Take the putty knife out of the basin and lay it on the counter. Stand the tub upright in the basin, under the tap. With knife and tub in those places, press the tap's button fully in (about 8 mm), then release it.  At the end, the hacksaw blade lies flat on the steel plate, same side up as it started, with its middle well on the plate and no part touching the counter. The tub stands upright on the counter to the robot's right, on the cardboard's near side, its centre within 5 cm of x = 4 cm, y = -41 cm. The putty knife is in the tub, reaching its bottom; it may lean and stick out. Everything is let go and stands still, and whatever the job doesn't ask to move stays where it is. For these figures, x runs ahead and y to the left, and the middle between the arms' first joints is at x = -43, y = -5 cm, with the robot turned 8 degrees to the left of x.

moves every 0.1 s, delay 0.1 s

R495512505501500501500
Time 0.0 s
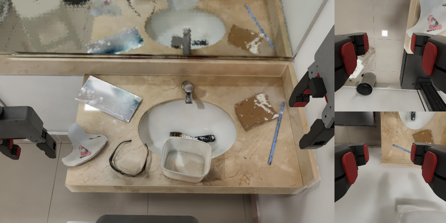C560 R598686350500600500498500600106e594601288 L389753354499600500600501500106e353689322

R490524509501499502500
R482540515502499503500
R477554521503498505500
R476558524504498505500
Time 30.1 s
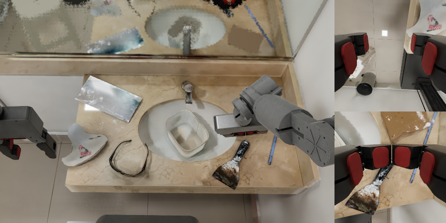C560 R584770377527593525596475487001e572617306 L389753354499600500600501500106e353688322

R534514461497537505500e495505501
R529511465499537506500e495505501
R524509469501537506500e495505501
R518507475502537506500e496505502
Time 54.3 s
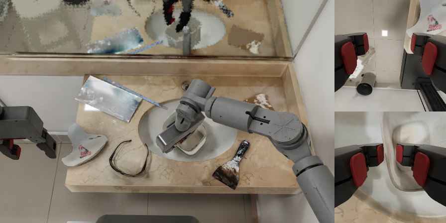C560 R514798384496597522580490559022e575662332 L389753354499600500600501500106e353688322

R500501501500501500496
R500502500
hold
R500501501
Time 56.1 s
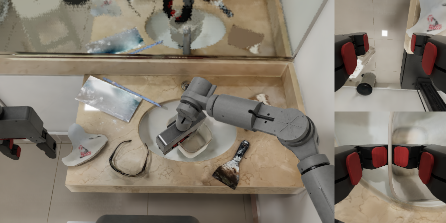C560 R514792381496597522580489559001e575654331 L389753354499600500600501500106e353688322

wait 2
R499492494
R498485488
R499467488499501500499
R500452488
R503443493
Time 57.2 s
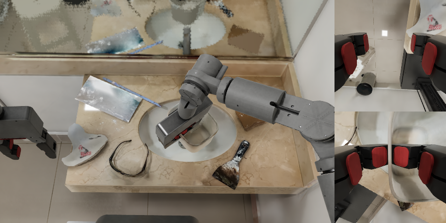C560 R516758374497598522580489559001e580633323 L389753354499600500600501500106e353688322

R501496499
hold
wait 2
R502500499e501498499
R506502494499499499499e501494496
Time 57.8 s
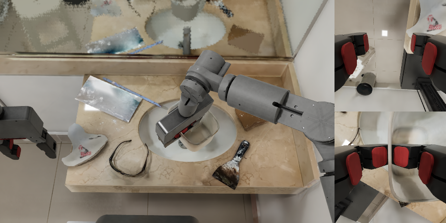C560 R516756374497598522580490559001e580629321 L389753354499600500600501500106e353688322

R513505488499498498499e501490493
R520508483498497497499e502485489
R529510480497498496499e500482485
R539512478497501495499e501479482
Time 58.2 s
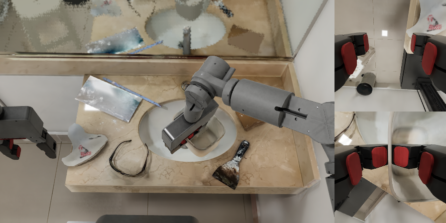C560 R524760367500598519577488562001e580624316 L389753354499600500600501500106e353688322

R546511479497504496499e501478479
R556511480496508496499e503477477
R559508483497512498499e503478476
R562504488499515499499e504479474
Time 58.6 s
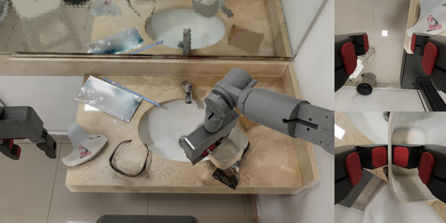C560 R547764359508599513583486554001e581615307 L389753354499600500600501500106e353688322

R562498495501518500499e505480474
R561495500502521501499e505482474
R556492504504522503499e506484475
R553489506506522504499e507486476
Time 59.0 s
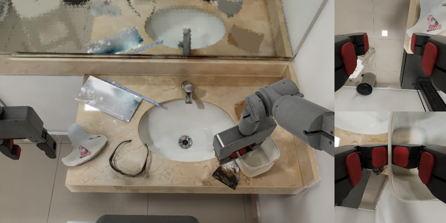C560 R574763357511599513595486528001e583607297 L389753354499600500600501500106e353688322

R546488507506519503499e506488479
R539488509506517503499e505491483
R530491507505513502499e504494487
R518493505504508501499e502496492
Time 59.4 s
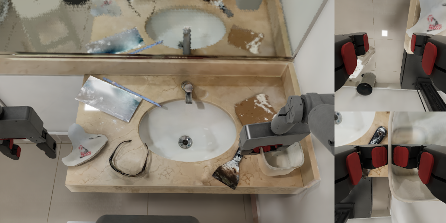C560 R591758361511598519599488503001e585603290 L389753354499600500600501500106e353688322

R507497502502503501499e501498496
hold
hold
hold
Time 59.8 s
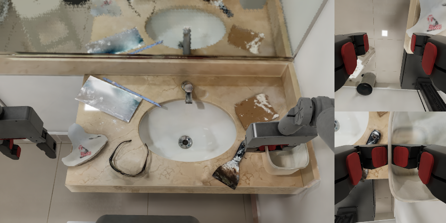C560 R592757361511597520599489500001e586602288 L389753354499600500600501500106e353688322

hold
R502505500
R504511500
R507518499
R509524498
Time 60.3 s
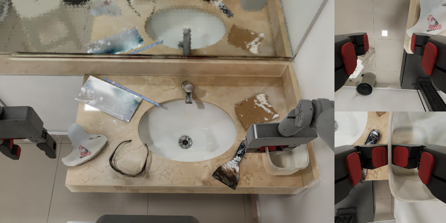C560 R593760361510597521599489500001e586603290 L389753354499600500600501500106e353688322

R507521498
R503515500
R501510500
R501506500
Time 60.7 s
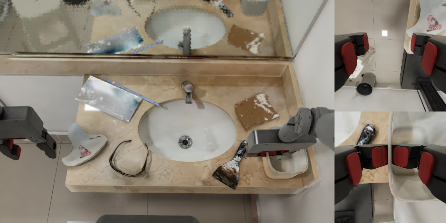C560 R596769361511597521599489500001e589605296 L389753354499600500600501500106e353688322

R500503500
R500501500
hold
hold
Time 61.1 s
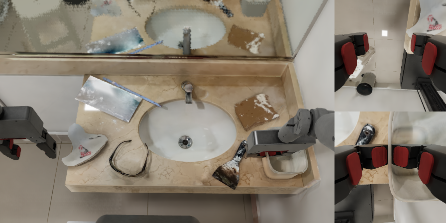C560 R596769361511597521599489500001e589606296 L389753354499600500600501500106e353688322

R500499499499500499514
R500498499499500499505
R500497499500500500509
R499496499500500500508
R499496499500500500516
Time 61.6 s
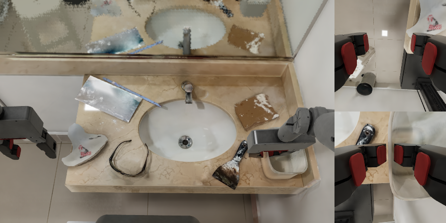C560 R596768360511597520599489500013e588606295 L389753354499600500600501500106e353688322

R500495499500500500515
R499490499500500500519
R498486497500500500519
R497475495499501500517
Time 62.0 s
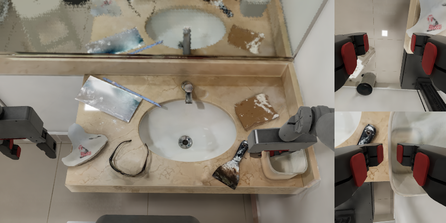C560 R595764360511597520599489500032e587604292 L389753354499600500600501500106e353688322

R495466494499502500521
R488471498497509501518
R482478504496516502524
R474489506493523504520
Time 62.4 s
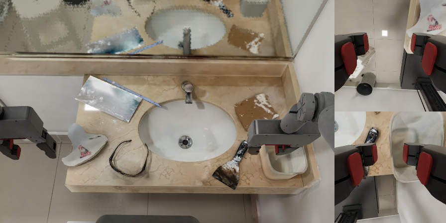C560 R592753359511598517599490491066e583603288 L389753354499600500600501500106e353688322

R469495511491529505529
R470504510490528504517
R471509507491525504520
R480525505494516502506e503524532
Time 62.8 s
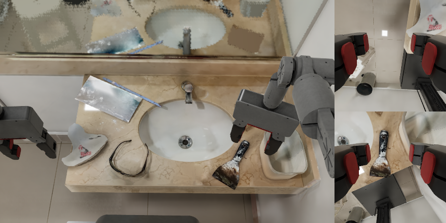C560 R578753364507600499586493450101e575613301 L389753354499600500600501500106e353688322

R488540498496508501510e506520526
R493536499
R496528499
R498515499
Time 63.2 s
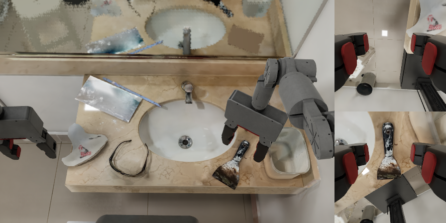C560 R576766365506600496583493444106e575620309 L389753354499600500600501500106e353688322

R499504500
hold
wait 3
R500505499500500501500
R500511499501500502500
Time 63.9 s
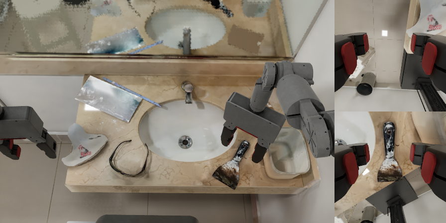C560 R575769365506600496583493444106e576622311 L389753354499600500600501500106e353688322

R501519499502500503490
R501524500502500503490
R501522501502500503488
R500518500502500502500e514502506
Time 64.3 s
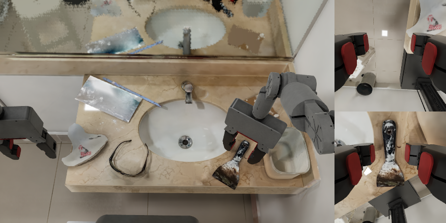C560 R576777365502600498583497444077e579622313 L389753354499600500600501500106e353688322

R500512499501501501493
R501507500500501500479
R501505500500500500496
R500505499500500500477
